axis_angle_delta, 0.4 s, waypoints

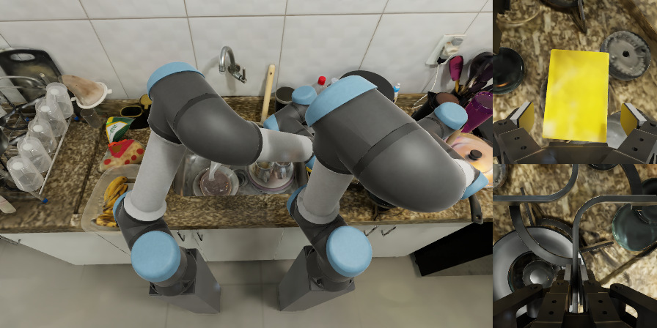R 314 -512 153, 5 7 -100, 80 -60 0, 6. L 391 -276 106, -22 -35 -91, -85 53 1, 80. Camera -177 18 998, 52 -1 -85, -2 -100 0

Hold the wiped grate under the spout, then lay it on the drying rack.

right position: 6.0 13.0 1.3; rotation: 0.00 0.00 1.00 19.9; gripper: 0.0
left position: 2.6 8.2 10.5; rotation: -0.03 0.00 1.00 20.3; gripper: 4.2
